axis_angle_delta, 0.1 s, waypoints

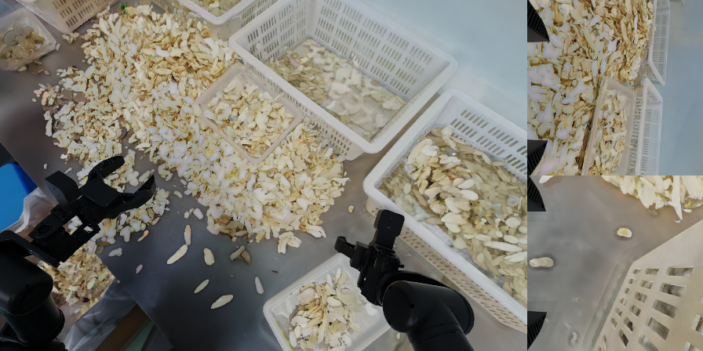R 525 -350 26, 43 3 -90, 6 -100 0, 94. L 471 227 186, 95 -14 -29, -14 -99 2, 94. Camera 312 -155 815, 36 15 -92, 38 -93 0

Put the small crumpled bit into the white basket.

right position: -0.1 -0.1 -0.2; rotation: -0.61 0.70 -0.38 0.4
